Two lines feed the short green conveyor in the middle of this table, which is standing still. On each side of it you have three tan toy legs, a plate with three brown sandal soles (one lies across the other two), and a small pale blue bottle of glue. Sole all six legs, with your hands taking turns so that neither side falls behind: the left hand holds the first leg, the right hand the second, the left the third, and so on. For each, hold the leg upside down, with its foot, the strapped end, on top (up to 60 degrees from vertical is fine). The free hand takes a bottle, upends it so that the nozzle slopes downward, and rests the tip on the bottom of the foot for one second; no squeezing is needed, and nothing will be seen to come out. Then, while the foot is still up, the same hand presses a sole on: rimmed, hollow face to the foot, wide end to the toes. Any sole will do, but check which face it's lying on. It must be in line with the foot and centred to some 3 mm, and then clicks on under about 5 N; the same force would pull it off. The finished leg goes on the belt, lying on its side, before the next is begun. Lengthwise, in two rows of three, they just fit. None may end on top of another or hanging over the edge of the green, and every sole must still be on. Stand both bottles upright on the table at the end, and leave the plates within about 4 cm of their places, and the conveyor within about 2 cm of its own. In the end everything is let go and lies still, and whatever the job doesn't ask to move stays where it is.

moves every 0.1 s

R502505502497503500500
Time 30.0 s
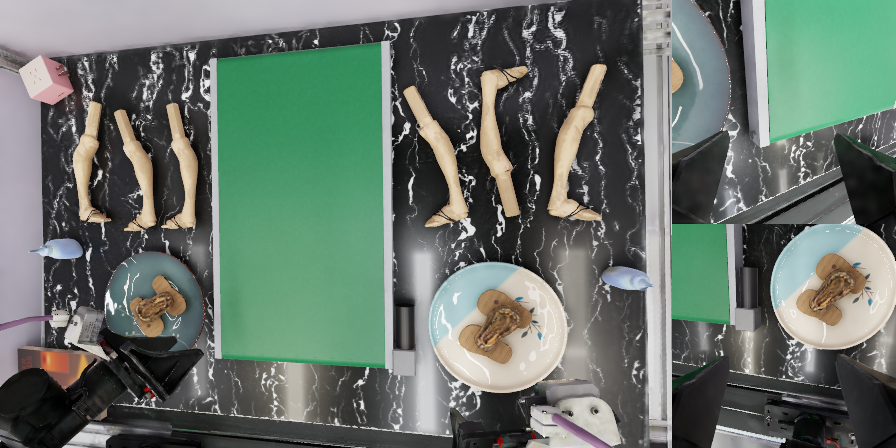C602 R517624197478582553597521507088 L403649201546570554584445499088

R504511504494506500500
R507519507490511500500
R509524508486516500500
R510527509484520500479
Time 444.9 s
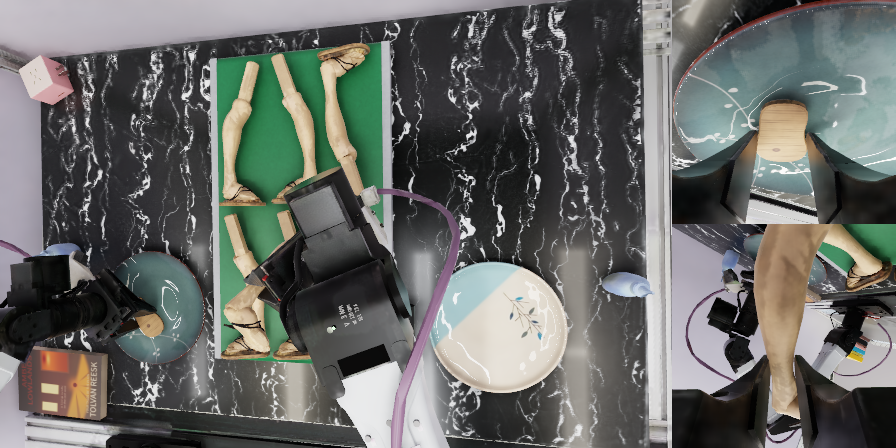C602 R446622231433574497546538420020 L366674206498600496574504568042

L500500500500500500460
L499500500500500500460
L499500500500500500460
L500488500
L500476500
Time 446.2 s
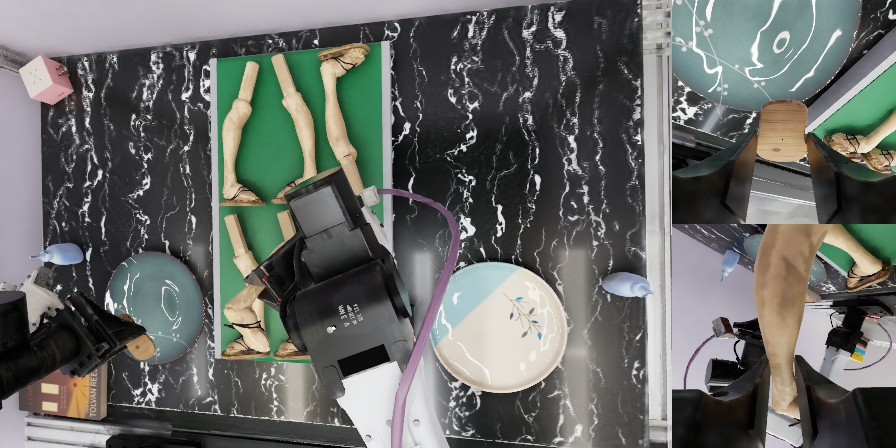C602 R446622231433574497546538420020 L384644205504599516579487560042

L565440503517501487490
L565440502518501487490
L564440502518501487490
L564439502518501486490
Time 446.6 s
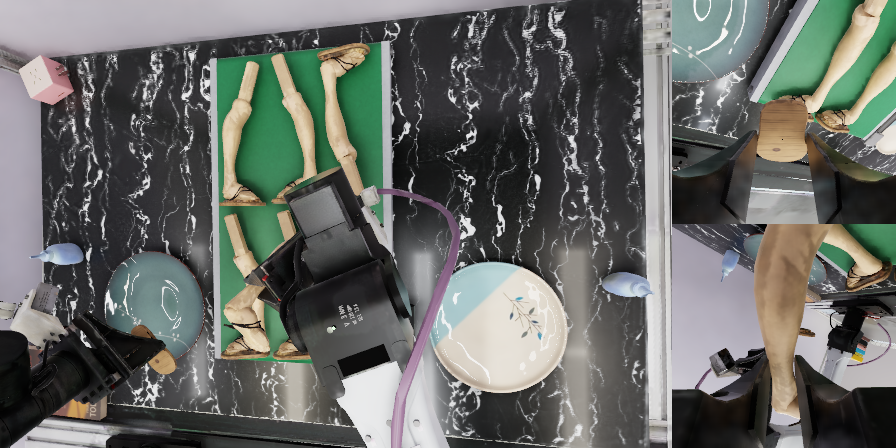C602 R446622231433574497546538420020 L402630205514594531580471552042

L563439503518500486490
L562439504519500487490
L562438506520499487490
L562437509521499487490
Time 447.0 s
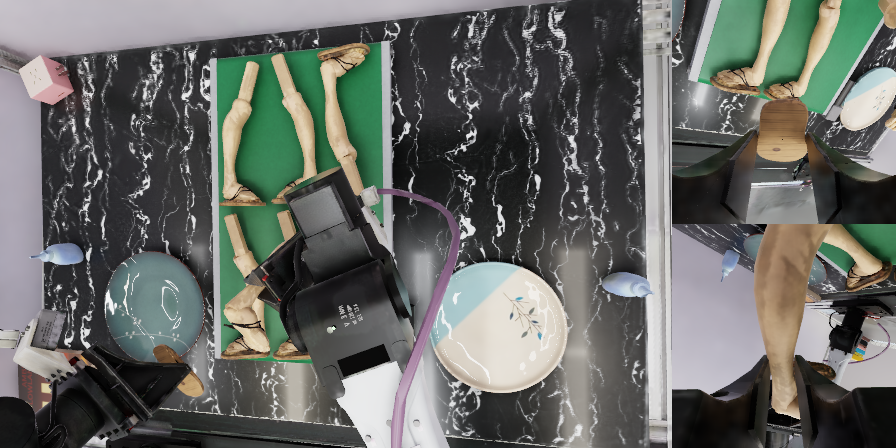C602 R446622231433574497546538420020 L419618203523588541580459544042

L562441514520499487490
L562446517519499488490
L547464519515498490490
L531476518511497492490
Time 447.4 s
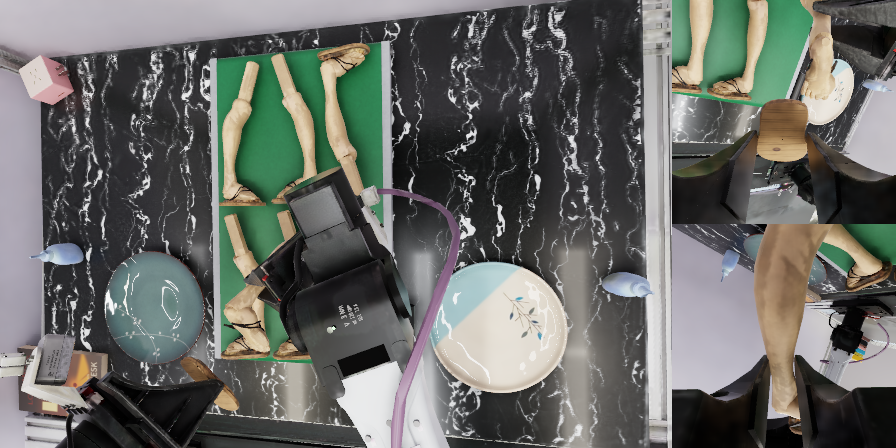C602 R446622231433574497546538420020 L437606205531579553578447534042

L516484517508497493490
L512486516507498493490
L514488514507499493490
L514490514506499494490
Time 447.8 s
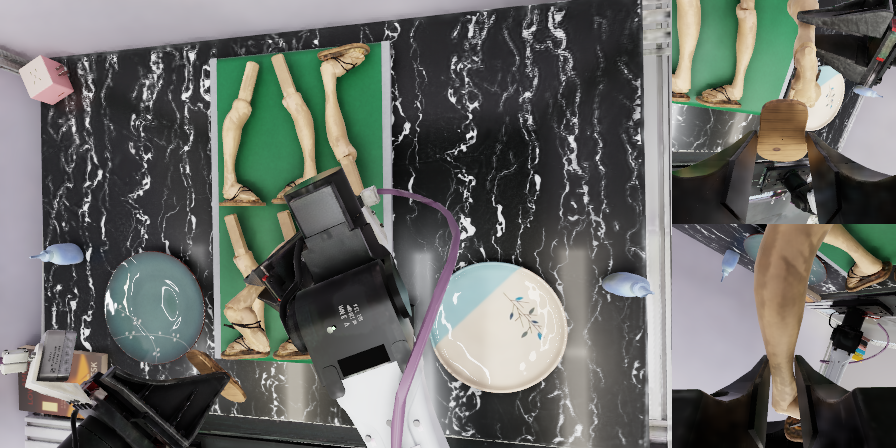C602 R446622231433574497546538420020 L439605208531576557576444533042

L513493513505499495490
L511494511504499496490
L509493509504499496490
L508492507504500495490
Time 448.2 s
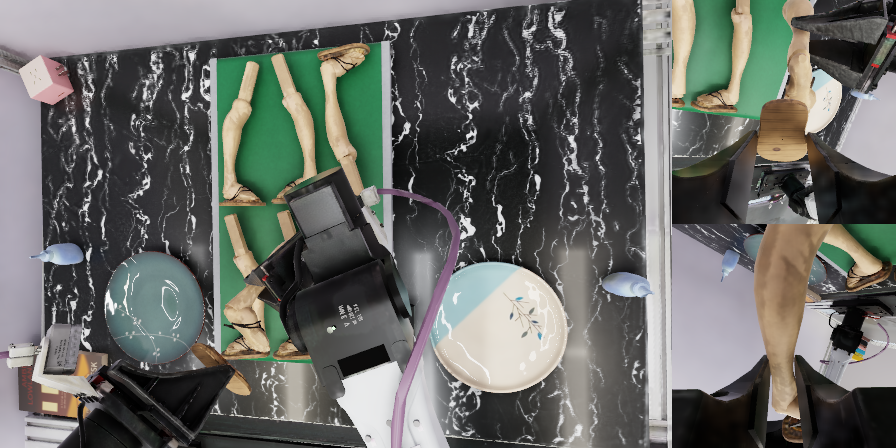C602 R446622231433574497546538420020 L440605210531576557576444533042

L507491506504500495490
L507492506504500496490
L507490505504500495490
L506490504503500496490
